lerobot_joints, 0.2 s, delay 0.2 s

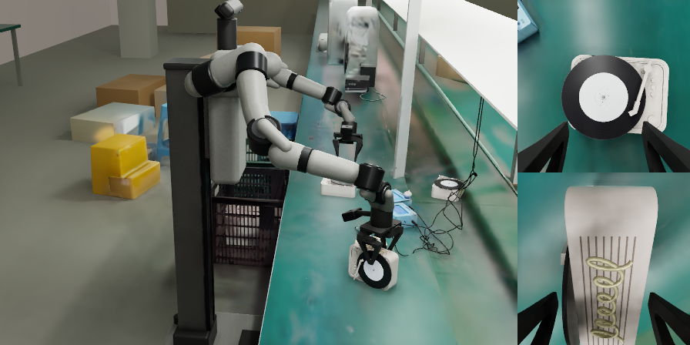R joints -24 46 -11 -70 -60 -63 -65, 495 -391 86, 1 -1 -100, 58 82 -1, 74. L joints 12 80 4 -119 8 -1 -71, 408 285 119, -4 -47 -88, -100 9 0, 60. Torso joints 640. Base. Camera 377 -1858 840, -13 93 -34, 99 13 0
{"right_j1.pos": -24.1, "right_j2.pos": 46.2, "right_j3.pos": -11.2, "right_j4.pos": -69.6, "right_j5.pos": -60.4, "right_j6.pos": -63.3, "right_j7.pos": -65.4, "right_grip.pos": 82, "left_j1.pos": 12.0, "left_j2.pos": 80.2, "left_j3.pos": 3.7, "left_j4.pos": -118.6, "left_j5.pos": 7.7, "left_j6.pos": -1.3, "left_j7.pos": -71.2, "left_grip.pos": 66, "t1.pos": 640.0, "forward.pos": 0.0, "left.pos": 0.0, "turn_left.pos": 0.0}

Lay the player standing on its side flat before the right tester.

{"right_j1.pos": -24.0, "right_j2.pos": 45.8, "right_j3.pos": -10.9, "right_j4.pos": -69.0, "right_j5.pos": -61.0, "right_j6.pos": -63.7, "right_j7.pos": -64.8, "right_grip.pos": 8, "left_j1.pos": 12.0, "left_j2.pos": 80.2, "left_j3.pos": 3.7, "left_j4.pos": -118.6, "left_j5.pos": 7.7, "left_j6.pos": -1.3, "left_j7.pos": -71.2, "left_grip.pos": 66, "t1.pos": 640.0, "forward.pos": -0.2, "left.pos": 0.0, "turn_left.pos": 0.0}
